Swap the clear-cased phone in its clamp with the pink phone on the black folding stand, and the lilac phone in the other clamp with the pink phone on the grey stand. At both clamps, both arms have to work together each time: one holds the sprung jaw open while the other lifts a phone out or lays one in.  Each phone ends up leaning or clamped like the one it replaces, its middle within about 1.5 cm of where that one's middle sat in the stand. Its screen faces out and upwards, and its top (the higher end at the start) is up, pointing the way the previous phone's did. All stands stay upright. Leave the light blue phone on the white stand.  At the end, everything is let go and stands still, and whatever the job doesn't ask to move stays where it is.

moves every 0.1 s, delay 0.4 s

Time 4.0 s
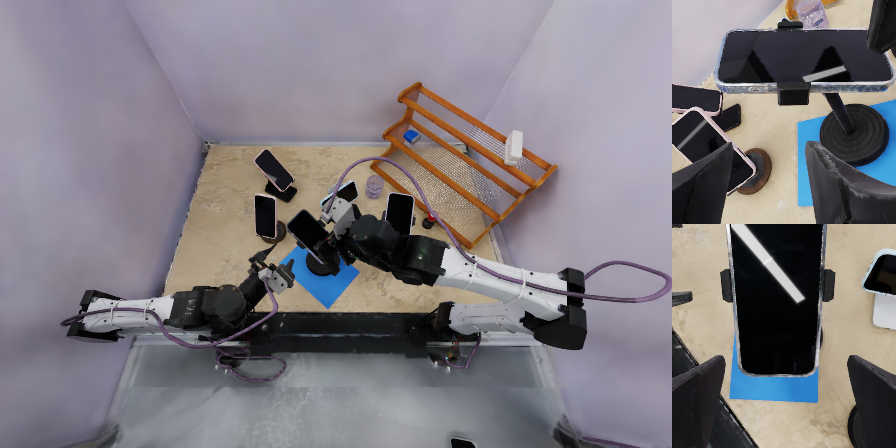C561 R497652322432551554562498579089 L469657317556512582569548446052

R496496502502500502500 L501497501
R497497502 L500498500
R499498502
hold
hold
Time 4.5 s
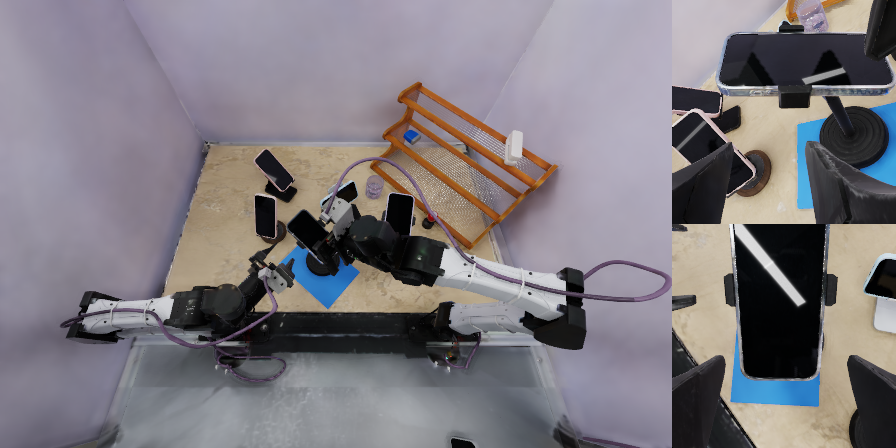C561 R496651322431549554561499579089 L469656317556511582570547446052

hold
hold
R499506500501501499500 L504502501
R497511500 L507505502
R494517500 L513507505
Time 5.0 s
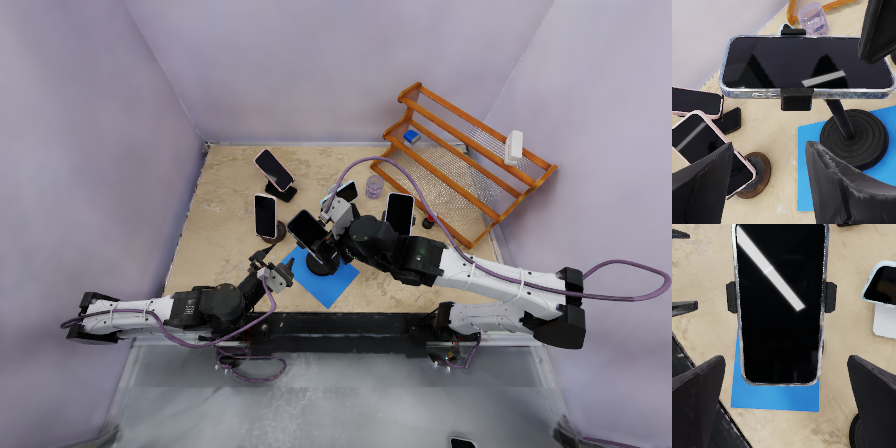C561 R495650322431547555561498579089 L469655317556510582570547446052

R493519501501501499500 L517509507
R492516502 L518508507
R493510501502501501500 L516505505
R494506502502501502500 L513501505
R495504503502501502500 L510499506
R495504504 L509499507
